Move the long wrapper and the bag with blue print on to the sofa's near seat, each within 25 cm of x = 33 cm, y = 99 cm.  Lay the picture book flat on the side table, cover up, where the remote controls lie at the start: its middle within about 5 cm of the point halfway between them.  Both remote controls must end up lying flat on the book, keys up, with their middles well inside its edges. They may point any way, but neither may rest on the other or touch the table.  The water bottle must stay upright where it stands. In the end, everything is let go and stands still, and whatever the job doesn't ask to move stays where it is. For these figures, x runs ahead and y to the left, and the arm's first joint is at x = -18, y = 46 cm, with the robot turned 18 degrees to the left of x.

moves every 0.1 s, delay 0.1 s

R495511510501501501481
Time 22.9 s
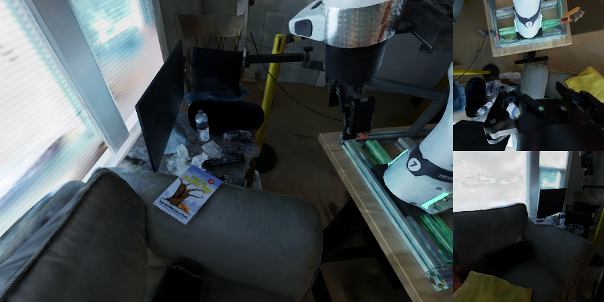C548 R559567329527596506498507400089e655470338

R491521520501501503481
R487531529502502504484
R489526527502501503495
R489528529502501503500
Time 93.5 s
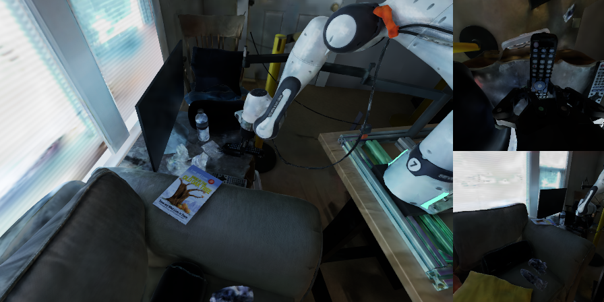C548 R523702433487599500477497403048e588547399

R491517510503502500490
R491514509503502500490
R491511509503502500490
R491510508503502500490
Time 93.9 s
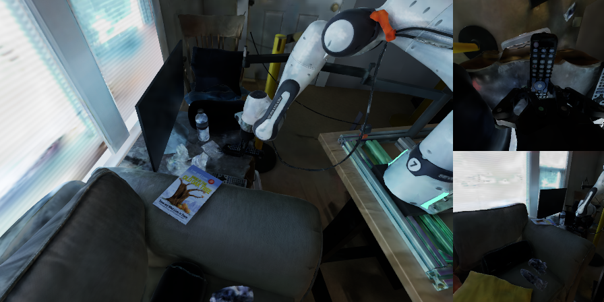C548 R522704433487599500477497403048e587549399

R492509508503502500490
R492509508503502500490
R492508507503501500490
R493506506
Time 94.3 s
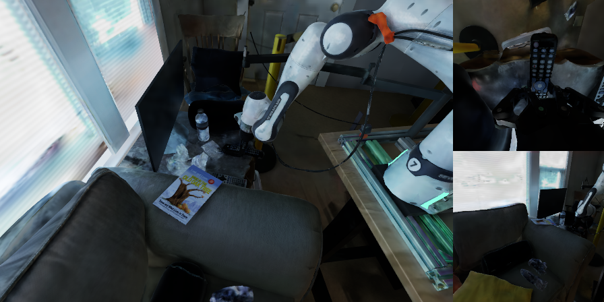C548 R522706434487599502476499403048e587550399

R495503505
R498500504
R500499503
R502498502
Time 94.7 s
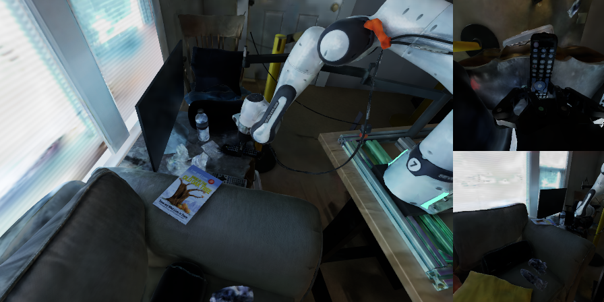C548 R520707435487599504476500403048e585552397

R502498500
R502499499
R501499498
R501499498
R501499498
R501499498
R501499498
R501499498
R501499498
R501499498
R501499498
R501498498
R500498499
R501498499499500500521
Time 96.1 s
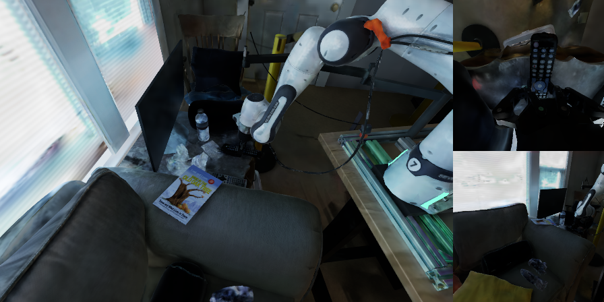C548 R520707435487599504475500403048e586552398

R500498498499500500521
R500498499500500500521
R500498499500500500513
hold
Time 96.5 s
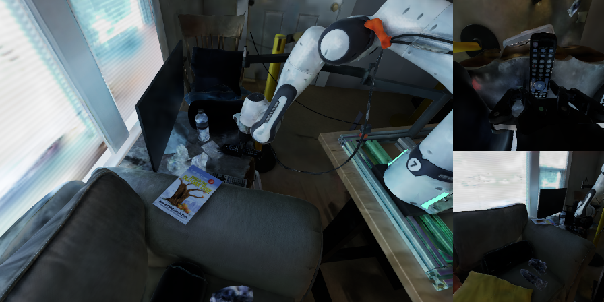C548 R520706435486599503475500403069e586552398

hold
hold
hold
hold
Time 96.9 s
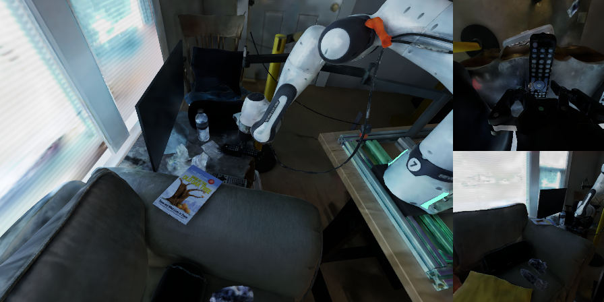C548 R520706435486599503475500403069e586550398

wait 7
R502481498
R504461496
R497459483498499500495
R491463471496499500495
R488474465494499500500
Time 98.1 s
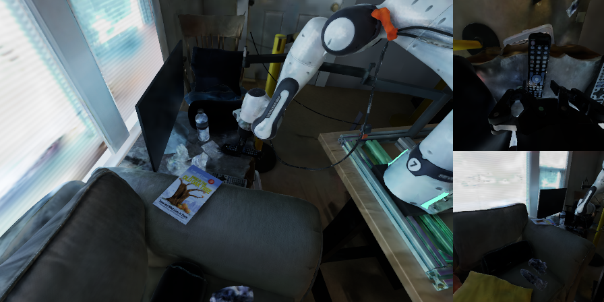C548 R517696431484599502477498403064e586544397

R485486460493499500500
R483494458493499499500
R483498461493499499500
R481499461493499498500
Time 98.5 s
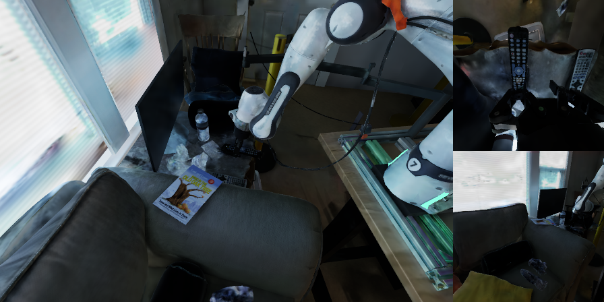C548 R512694420482598496479493402064e585540396

R479499461493499498500
R479500464494500498500
R478501463494500499500
R478502464494500499500
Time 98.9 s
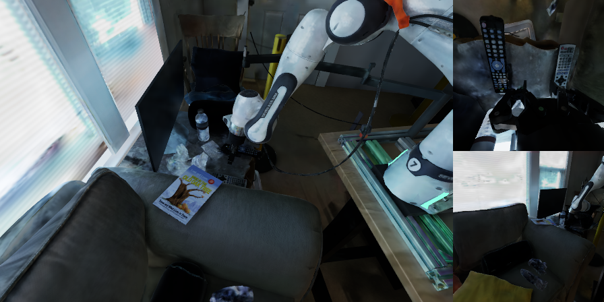C548 R506692408482598491481487403064e583540394

R479503466494500499500
R485505477495500498500
R487506481496500498500
R487506485496501499500
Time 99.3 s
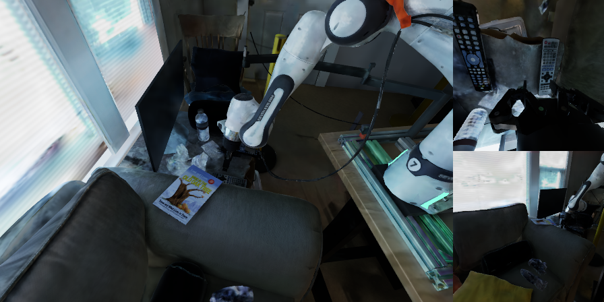C548 R501692398481597485483482403064e581540392

R487506487496501499500
R487507488496501499500
R488507491497501498500
R488507493498501498500
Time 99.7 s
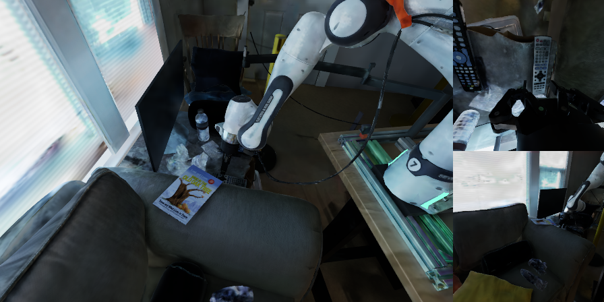C548 R499691393481597483484480403064e580540392

R488507495498501498500
R488507495
R488507495498501499500
R490507496
